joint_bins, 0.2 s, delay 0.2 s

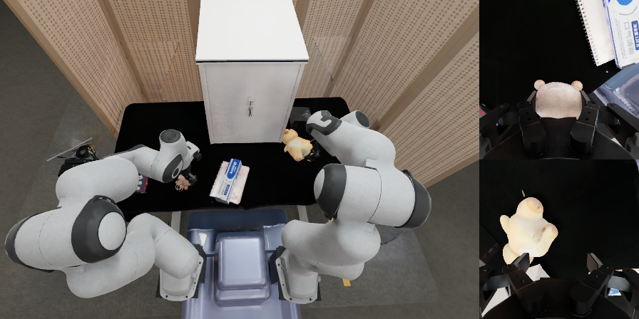R joints -26 -6 12 -145 34 141 29, 472 -316 179, 19 30 -94, -91 42 -5, 85. L joints -33 -28 39 -167 29 141 -29, 328 254 135, 0 1 -100, -59 -81 -1, 58. Camera -146 19 1122, 51 -1 -86, 2 -100 2

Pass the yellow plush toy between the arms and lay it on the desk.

125 132 125 132 129 128 137 254 119 135 119 132 116 130 107 54
